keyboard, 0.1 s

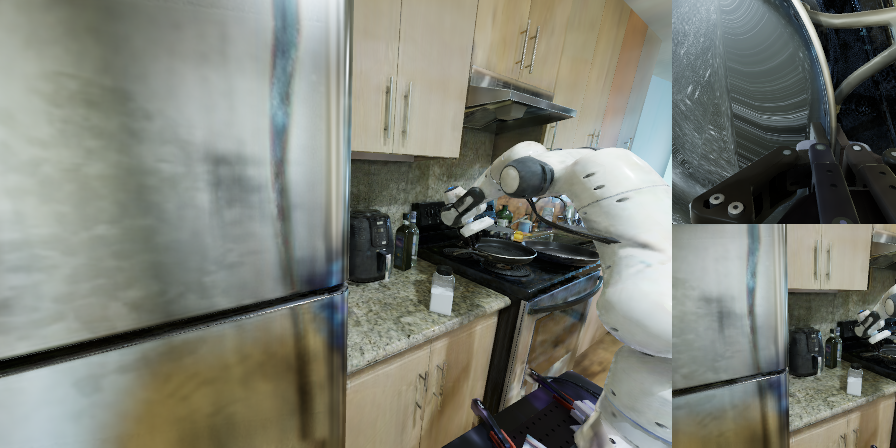R 690 351 1002, 46 89 3, -89 46 -2, 7. Camera 484, 0 21 98, 100 0 0

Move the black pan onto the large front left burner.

> d3 f5 s1 e1 x7
